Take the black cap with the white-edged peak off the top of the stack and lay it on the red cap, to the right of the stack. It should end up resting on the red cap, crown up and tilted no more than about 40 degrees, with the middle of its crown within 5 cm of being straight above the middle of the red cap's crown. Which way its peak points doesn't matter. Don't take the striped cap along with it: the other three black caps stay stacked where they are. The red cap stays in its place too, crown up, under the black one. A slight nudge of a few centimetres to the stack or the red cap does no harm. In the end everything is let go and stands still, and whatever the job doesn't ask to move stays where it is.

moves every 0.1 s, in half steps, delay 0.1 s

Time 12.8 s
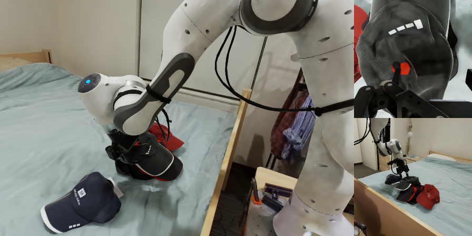C525 R463616419521587544458549424088e543487370

R478522520
R478520520
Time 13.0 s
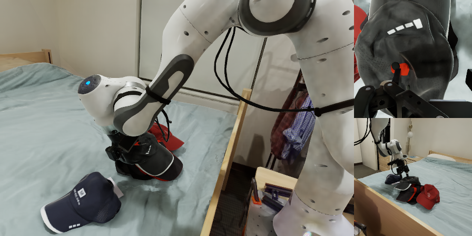C525 R462617419521587544458549424088e543488370

R478518520
R478518518
R480518518
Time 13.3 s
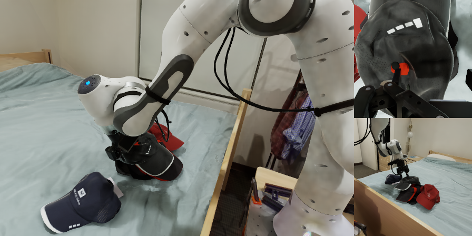C525 R462617419520587545458549424088e542488371

R482518517
R487514512
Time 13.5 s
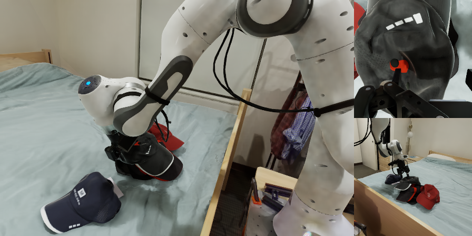C525 R461618421519588544458548423088e542489371

R493508507
R496500499
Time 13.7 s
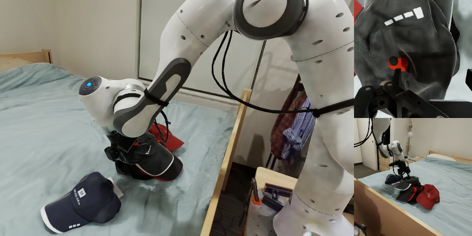C525 R460620422519588544458548423088e541490372

R498496498
R501494496
